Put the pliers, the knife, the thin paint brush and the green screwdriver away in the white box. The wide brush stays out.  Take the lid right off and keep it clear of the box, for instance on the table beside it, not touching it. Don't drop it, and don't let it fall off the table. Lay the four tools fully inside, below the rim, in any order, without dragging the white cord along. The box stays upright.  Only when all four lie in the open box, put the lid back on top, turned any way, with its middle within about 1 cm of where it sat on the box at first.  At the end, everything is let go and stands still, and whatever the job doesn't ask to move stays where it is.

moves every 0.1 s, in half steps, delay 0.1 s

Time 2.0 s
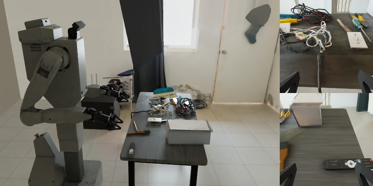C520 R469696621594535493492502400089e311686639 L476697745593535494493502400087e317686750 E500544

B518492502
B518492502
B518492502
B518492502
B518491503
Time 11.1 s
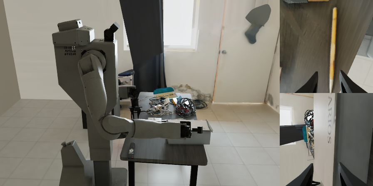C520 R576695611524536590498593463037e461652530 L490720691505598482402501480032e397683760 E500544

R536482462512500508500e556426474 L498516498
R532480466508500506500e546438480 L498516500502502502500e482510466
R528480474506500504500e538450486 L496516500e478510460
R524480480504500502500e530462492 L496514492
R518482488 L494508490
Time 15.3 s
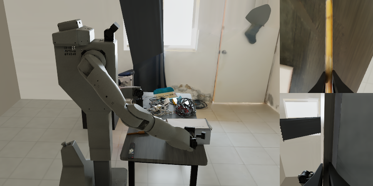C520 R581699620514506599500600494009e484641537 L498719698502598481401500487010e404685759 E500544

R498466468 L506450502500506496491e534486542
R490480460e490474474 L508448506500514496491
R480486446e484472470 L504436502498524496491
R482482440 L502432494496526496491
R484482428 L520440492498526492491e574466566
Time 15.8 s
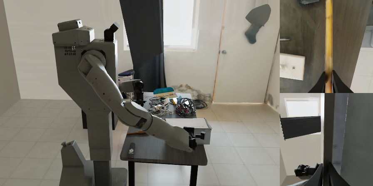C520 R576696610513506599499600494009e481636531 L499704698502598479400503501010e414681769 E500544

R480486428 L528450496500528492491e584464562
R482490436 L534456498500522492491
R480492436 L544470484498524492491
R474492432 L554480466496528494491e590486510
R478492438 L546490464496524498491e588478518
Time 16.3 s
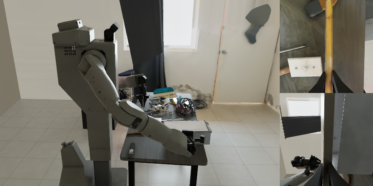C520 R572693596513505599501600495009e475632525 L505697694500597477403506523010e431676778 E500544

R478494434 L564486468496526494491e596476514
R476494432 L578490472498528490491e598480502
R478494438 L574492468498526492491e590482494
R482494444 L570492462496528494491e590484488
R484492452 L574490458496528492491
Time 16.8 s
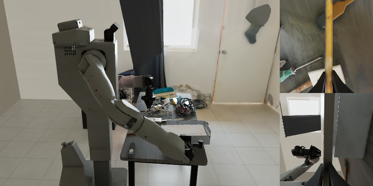C520 R566694581514506599501600494009e470630520 L518696687497597475411509544010e450672778 E500544

R486492460 L570490462496524492491
R492494476 L564490456494524494491e580476484
R498494488 L562494454494526496491e586466492
R502492498 L562496462496528496491e584462492
R502492498 L582488468498526490491e586464482
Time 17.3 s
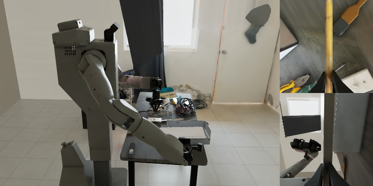C520 R565694576514506599501600494009e468628519 L531697677494596472423513563010e466669772 E500544

R500492498 L584486460496528490491
R502494498 L568486460496526492491
R502496498 L558490450494526496491e568474468
L554498452496528498491e570464472
L564494462496524494491e568464472
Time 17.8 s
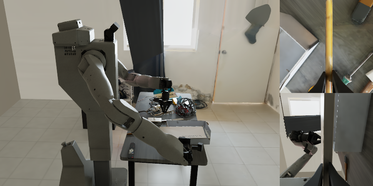C520 R565693576514504599500600495009e468628519 L545698668490595471441517579010e482663766 E500544

L578482464496522490491
L570484458496528492491
L554494454496526496491
L550496450494524498491e558466458
L556498454496526498491e560458458
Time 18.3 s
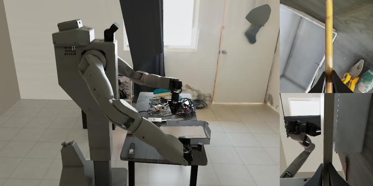C520 R565693576514504599500600496009e468628519 L561696659489595470460524589010e496656756 E500544

L564490462496526494491
L574478462496524492491
L560486456496524494491
L550494454496522496491e546464448
L528496466496516498491e534466472
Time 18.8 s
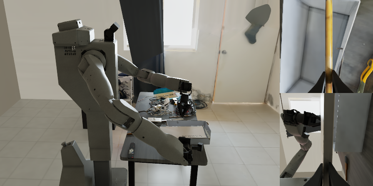C520 R565693576514504599500600496009e468628519 L576696651486594470481527594010e507649746 E500544

L526494478498512498491
L534486480498512496491
L530494482500510496491
L522494480498510496491e522474480
L514496478498510498491e520474484
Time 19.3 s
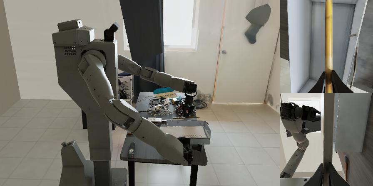C520 R565693576514504599500600496009e468628519 L582696648485594470490528595010e512644740 E500544

L516492486500508498491
L518488486
L514494486498506498491
L512498484498508498491
L508498486e512482490
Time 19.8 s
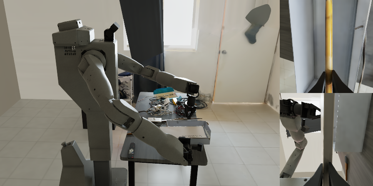C520 R565693576514504599500600496009e468628519 L585696646483594471496529596010e515641736 E500544

L504496490e510482498
L504492498
L504490496
L498498496
L498498494
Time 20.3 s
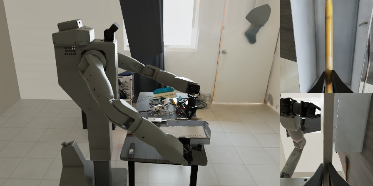C520 R565693576514504599500600496009e468628519 L585696644484594472498528596010e516640734 E500544

hold
L500524482
L500550468498502500491
L498554466
L488564466
L492570472
L498564482e500506468
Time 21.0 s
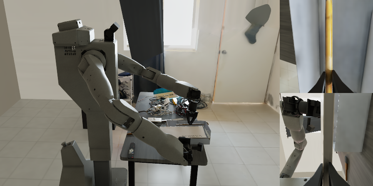C520 R565693576514504599500600496009e468628519 L586707638484594469498531595010e516643727 E500544

L496564482e502504468
L500556484
L506542482
L498536484
L498530486
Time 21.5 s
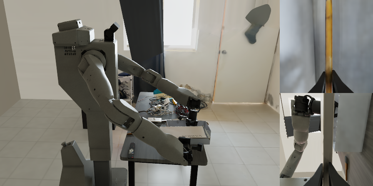C520 R565693576514504599500600496009e468628519 L587720634484594469497531595010e515645720 E500544

L496532492e504494482
L496528494e506490486
L502516496
L508504492
L506508492
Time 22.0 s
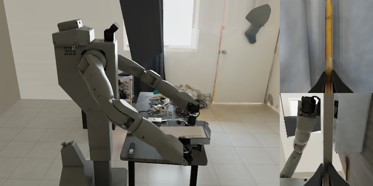C520 R565693576514504599500600496009e468628519 L585727632483594470497530595010e515645716 E500544

L500514494
L498516494e506490488
L498510496e508486494
L502502500502500500514
L506492498500498500510
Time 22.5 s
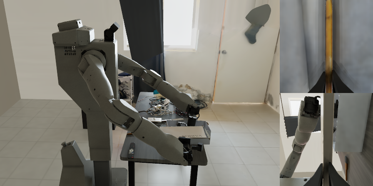C520 R565693576514504599500600496009e468628519 L584730632483594471498529596011e516644714 E500544

L506494500500500500508
hold
hold
hold
hold
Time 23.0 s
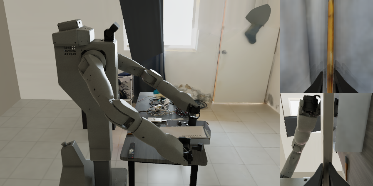C520 R565693576514504599500600496009e468628519 L585729631483594470498530595017e516642716 E500544

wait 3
L500464512
L500426522
L504394524
L518390550
L510396560502496496523
L498404560502496496523
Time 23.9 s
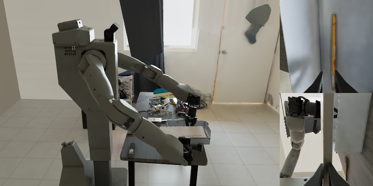C520 R565693576514504599500600496009e468628519 L584707637483594471499529596026e519636729 E500544

L488430562504496498514
L484454570506494496500e496466582
L480468572508492496500e490472580
L476478576508492498500
L476484574508492498500
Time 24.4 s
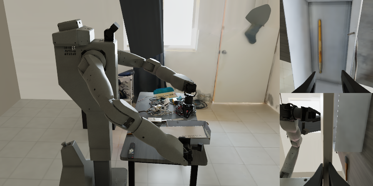C520 R565693576514504599500600496009e468628519 L580694652487596475495525597037e518628748 E500544

L476488576508492496500
L476498576508492496500
L476512578510494496500
L476522578510494496500
L476526574508492496500
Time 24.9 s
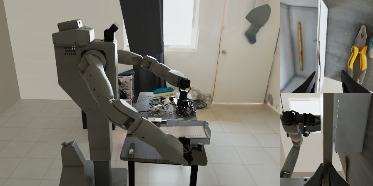C520 R565693576514504599500600496009e468628519 L574693669492598481491518598037e512626763 E500544

L474532572508492498500
L472536570508492498500
L472536568508492498500
L474534568508494496500
L474534570508494496500e458518544
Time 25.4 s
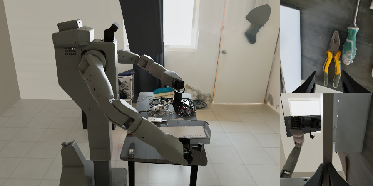C520 R565693576514504599500600496009e468628519 L568701685496599488485511598037e504627775 E500544

L474532570508492498500e456520544
L468538572508492500500
L470536572510492498500
L474538568508492496500
L476540564508494496500
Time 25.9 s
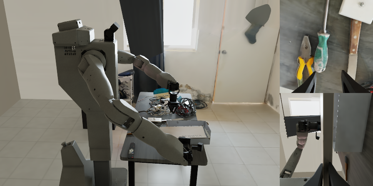C520 R565693576514504599500600496009e468628519 L563709702499600495480505598037e495629784 E500544

L476538558506494498500
L480528540
L490528522e480520508
L496534512502500498500e486526498
L492540508
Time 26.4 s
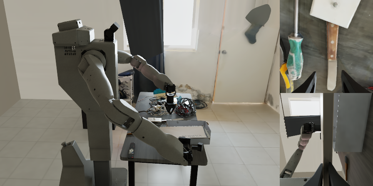C520 R565693576514504599500600496009e468628519 L561716712502600499476502597037e489631789 E500544

L488536502
L492526502
L498518504502498500500
L498518504
L498516502
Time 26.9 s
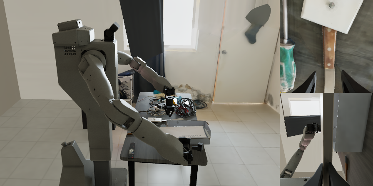C520 R565693576514504599500600496009e468628519 L559722713501600500476501597037e488634789 E500544

L498516502
L496518504
L498512502
L498506500
hold
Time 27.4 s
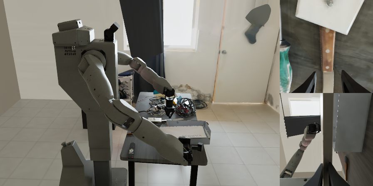C520 R565693576514504599500600496009e468628519 L559725713501600500476500597037e488635788 E500544

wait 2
L500520500
L502536500
L498538502
L496530500
L500520500
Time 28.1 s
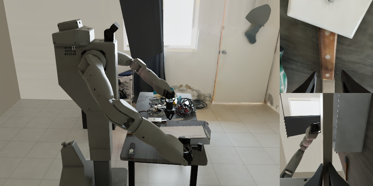C520 R565693576514504599500600496009e468628519 L559731713501600500476501597037e488637787 E500544

L500516500
L498508498500502500463
L498504498500502500463e494510498
L498502500500500500476e494510500
L494506502500500502479
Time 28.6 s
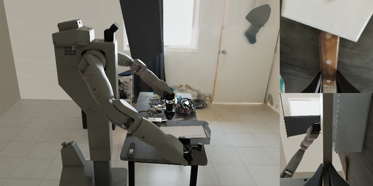C520 R565693576514504599500600496009e468628519 L559732713502600499476501597022e488638786 E500544

L498502500500500502479
L498502500500500502479
L516500506
L532498510
L544496512
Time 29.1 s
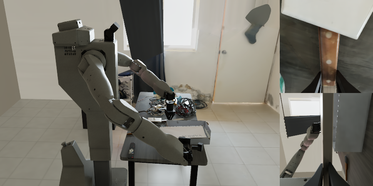C520 R565693576514504599500600496009e468628519 L562732714500600499477501597022e488639785 E500544

L544494510
L532464504
L520434502
L510414498
L512402502
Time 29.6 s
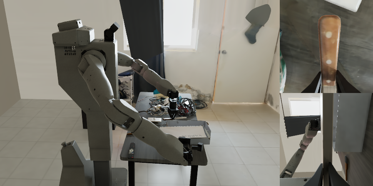C520 R565693576514504599500600496009e468628519 L566724713499600500478500597022e491637784 E500544

L508440508e492486518
L506478506e492500508
L496504504
L490510502
hold
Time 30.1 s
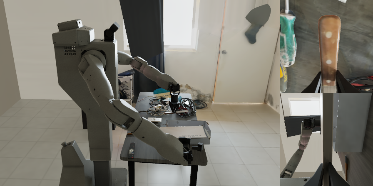C520 R565693576514504599500600496009e468628519 L567717716500600499476501597022e490633787 E500544

hold
L502496498
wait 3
L506478468502502500490
L510460438504506500490
L514454414502508498490
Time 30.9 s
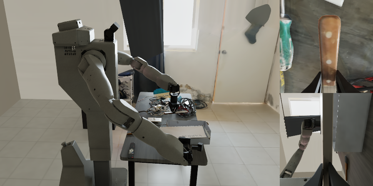C520 R565693576514504599500600496009e468628519 L568714713499600503477496597022e493634784 E500544

L514460410502508498490
L510470424504506500490
L508472428502504502490
L510472430504504502490
L512472430504506500490
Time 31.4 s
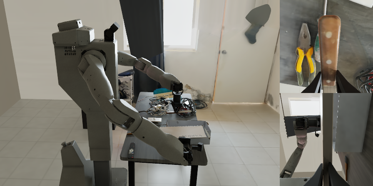C520 R565693576514504599500600496009e468628519 L571705694499600506483494598022e502633773 E500544

L512470426504506500490
L508472426504506500490
L510474426504506500490
L510478424504506502490e542474440
L510480424504504502490e544468438
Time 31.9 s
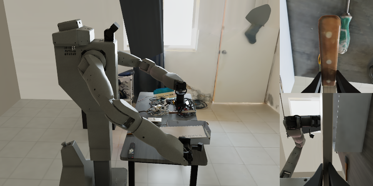C520 R565693576514504599500600496009e469628519 L573698677499599510488490599022e511631759 E500544

L514474424504506498490
L516478422502506498490
L512488422504506500490
L508494424504504502490e532478424
L508498420504506502490e530476420
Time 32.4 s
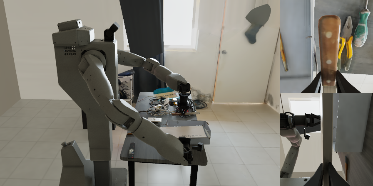C520 R565693576514504599500600496009e469628519 L576695659499599514492486599022e520627743 E500544

L514496420504506500490
L516496420504506498490
L508526436504506500490
L504554450504504500490
L504554470
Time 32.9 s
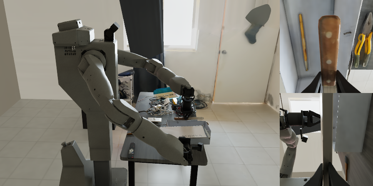C520 R565693576514504599500600496009e469628519 L580697641501598517497483598022e523626726 E500544

L494566492
L498572510
L500564518
L498562516
L498562512e478548494
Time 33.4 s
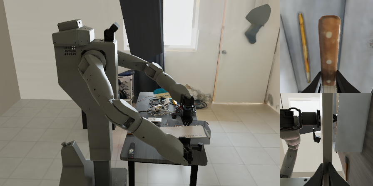C520 R565693576514504599500600496009e469628519 L580712642501598518497482598021e521633720 E500544

L498558514e476550492
L490550510
L488542506
L498528502
L502524502
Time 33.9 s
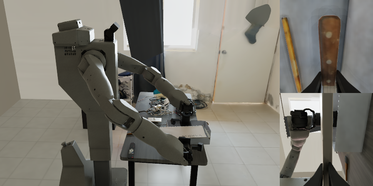C520 R565693576514504599500600496008e469628519 L579723645500598519497481598021e518640720 E500544

L500524504e486524494
L498522504e486526496
L490528504
L490526506
L496520504
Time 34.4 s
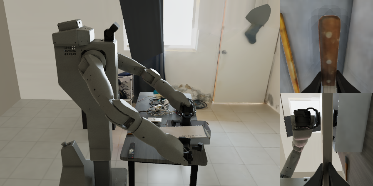C520 R565693576514504599500600496008e468628519 L580726646500598519496481598021e516643719 E500544

L498516502
L500510502500502500514
L498506500500502500510
L498504500500500500509
hold
